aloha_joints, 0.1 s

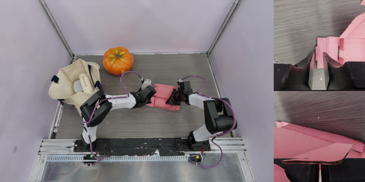R joints 9 88 36 -7 -20 32, 286 -187 17, 43 40 -81, -18 -84 -51, 0. L joints -55 111 67 -7 -25 -38, 307 -44 43, 67 -23 -70, -19 -97 14, 19. Camera -168 12 962, 50 1 -87, -1 -100 -2
[-0.951, 1.934, 1.172, -0.120, -0.439, -0.667, 0.22, 0.151, 1.540, 0.623, -0.115, -0.340, 0.552, 0.00]

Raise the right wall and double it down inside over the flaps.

[-0.954, 1.949, 1.167, -0.110, -0.442, -0.657, 0.22, 0.148, 1.553, 0.617, -0.149, -0.314, 0.543, 0.00]
